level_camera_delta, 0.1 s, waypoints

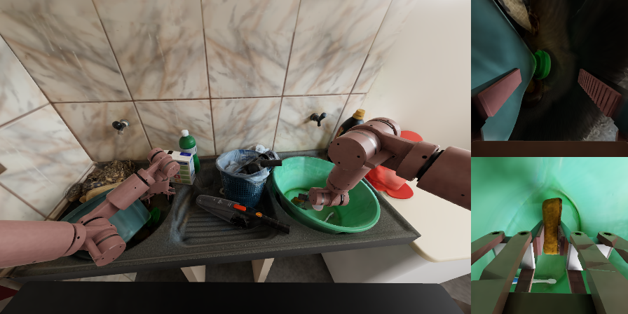R 341 700 496, 0 84 54, 36 -50 79, 17. L -372 664 473, -29 95 11, 89 23 40, 80. Base. Camera 716, 0 63 77, 100 0 0

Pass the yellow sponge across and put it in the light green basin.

R499501499500500500495 L500500500500500500501 B500500501
